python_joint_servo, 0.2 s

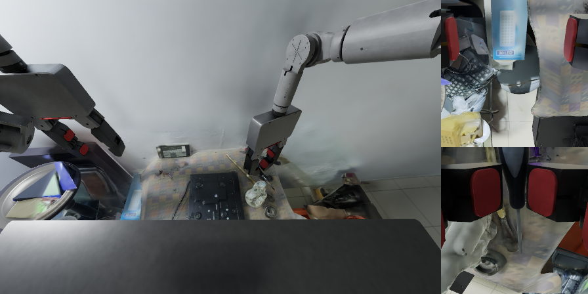R joints 22 93 121 54 -25 71 -3, 456 -175 58, -14 2 -99, 49 -87 -8, 3. L joints -166 -68 124 -99 -81 141 -69, 457 421 198, -2 -2 -100, 0 -100 2, 106. Torso joints 386. Base. Head 0 52. Camera 139 -1 637, 61 -1 -79, -1 -100 1
right.servo_j([0.388, 1.621, 2.108, 0.942, -0.437, 1.242, -0.045])
right.gripper.move(0.003)
left.servo_j([-2.890, -1.180, 2.164, -1.721, -1.418, 2.453, -1.196])
left.gripper.move(0.106)
torso.move(0.386)
base.move(0.000, 0.000, 0.000)
head.move(0.000, 0.906)

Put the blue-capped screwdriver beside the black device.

right.servo_j([0.420, 1.619, 2.109, 0.954, -0.433, 1.239, -0.020])
right.gripper.move(0.000)
